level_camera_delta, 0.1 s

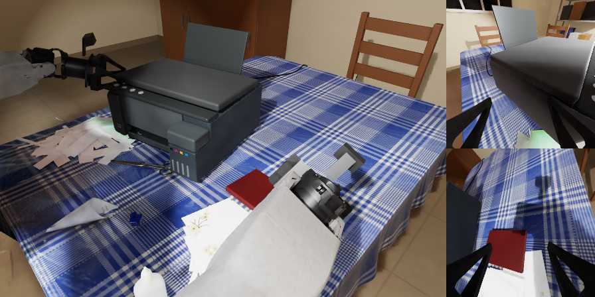R 167 412 449, 25 59 77, 67 46 -58, 89. L -305 353 890, 96 23 16, 16 0 -99, 89. Camera 504, 0 57 82, 100 0 0

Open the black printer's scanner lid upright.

L508462498501502492501
